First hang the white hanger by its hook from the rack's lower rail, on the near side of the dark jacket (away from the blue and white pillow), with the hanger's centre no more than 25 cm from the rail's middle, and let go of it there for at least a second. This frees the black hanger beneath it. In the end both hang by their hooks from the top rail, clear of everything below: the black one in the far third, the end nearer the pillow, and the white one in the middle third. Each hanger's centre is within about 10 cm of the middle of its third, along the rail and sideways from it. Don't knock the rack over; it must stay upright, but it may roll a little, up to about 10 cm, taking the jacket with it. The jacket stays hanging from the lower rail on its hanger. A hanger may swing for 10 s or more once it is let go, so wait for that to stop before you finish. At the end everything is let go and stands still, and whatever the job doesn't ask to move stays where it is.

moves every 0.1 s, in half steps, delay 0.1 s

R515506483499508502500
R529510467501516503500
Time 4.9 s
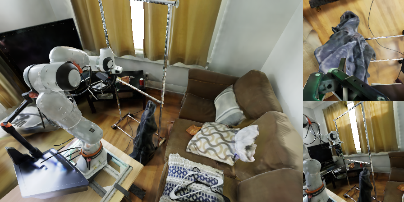C543 R426690480504600491431509572085e402585373

R547516445500524504500
R558520430502532505500
R561518420504536506500
R560516418505538507500
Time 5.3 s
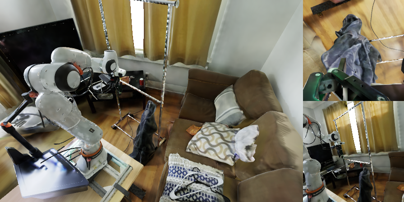C543 R433693474500599489438509578085e402585372

R558514417505538507500
R555514418506538505500
R554516420506538505500
R553516421505538504500
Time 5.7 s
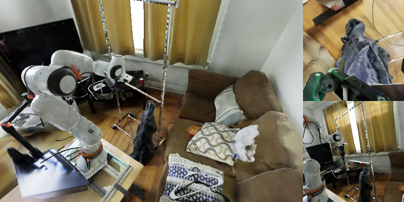C543 R443696463495599490453507588085e401585367

R553518421505540504500
R555518422506540505500
R555518422506540505500
R555516422506540505500
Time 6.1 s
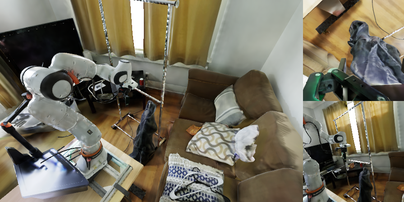C543 R452699452490599491469505595085e399585364

R552516423506542505500
R552516425506542505500
R551516427506542505500
R553518428506540505500
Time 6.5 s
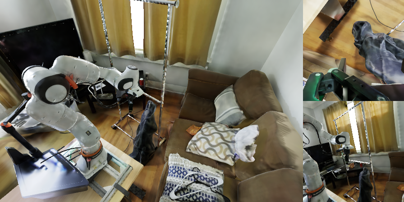C543 R461702440486599494488504599085e399585362

R553518428506540505500
R554518429505542504500
R554518430505542504500
R555520431505542504500
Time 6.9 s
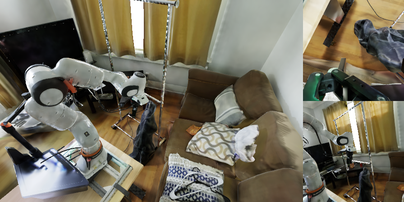C543 R470705429482598498507503600085e400585362

R557522432505542504500
R557526432505542504500
R559526433506544505500
R559528433506544505500
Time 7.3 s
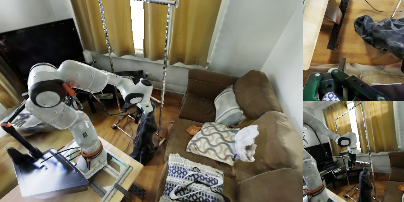C543 R479708418480598504526502597085e401585362

R560528431506544505500
R562526432505544504500
R563524433504544506500
R566522436504544506500
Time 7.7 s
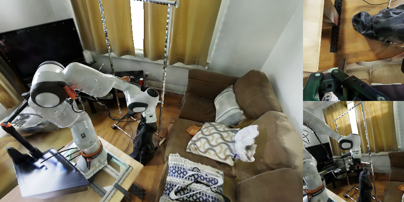C543 R487712407480597510545500589085e405585363

R569522435505546504500
R571524435505546504500
R570524434505546504500
R571524432505546504500
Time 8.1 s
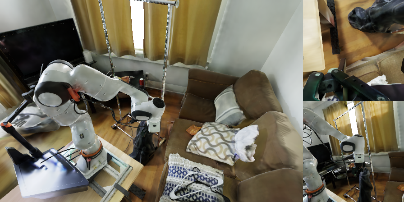C543 R496715397481597517563499578085e411585365

R571524432505546504500
R571524430505546504500
R573524431505548504500
R574526429505548504500
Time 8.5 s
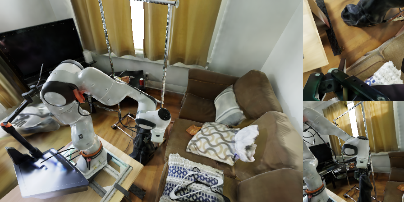C543 R505718386483596523578499562085e418585366

R574526429505548504500
R572526428505550503500
R572526428505550503500
R573526426505550503500
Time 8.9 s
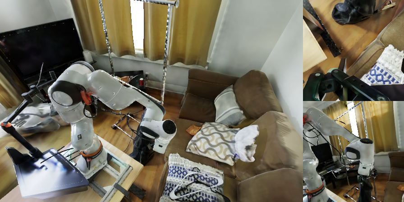C543 R514722376488595529591498542085e427587368

R573526426505550503500
R576528425505550503500
R574528425505552503500
R574528425505552503500
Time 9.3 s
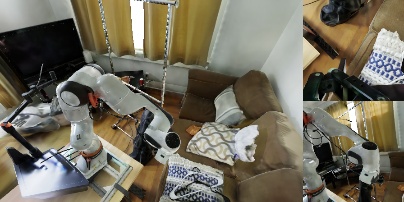C543 R523725365496594534598498519085e436590369

R574528425505552503500
R575528423505552503500
R575528423506552501500
R575528423506552501500
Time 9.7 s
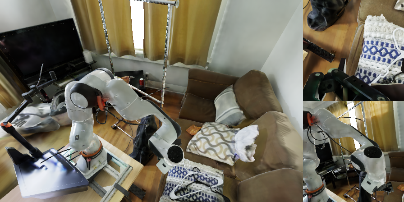C543 R532729354504593537600498494085e444594368

R575528423506552501500
R575528423506552501500
R576526421506554501500
R576528421506554501500
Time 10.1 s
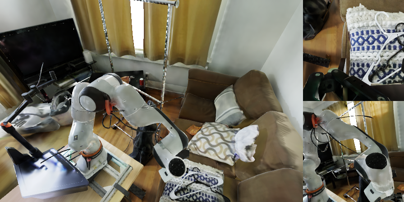C543 R542732344514591538595499469085e452599367

R576528421504552500500
R573528422504550500500
R556520443504536500500
R551518449504532500500
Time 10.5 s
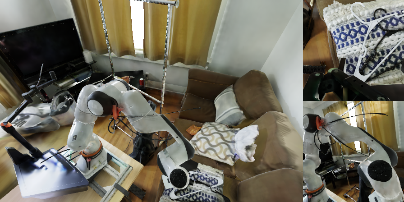C543 R551736333523591535585499447085e459604366

R548516456505530498500
R547514458505530498500
R540512464505526498500
R535512468503522499500
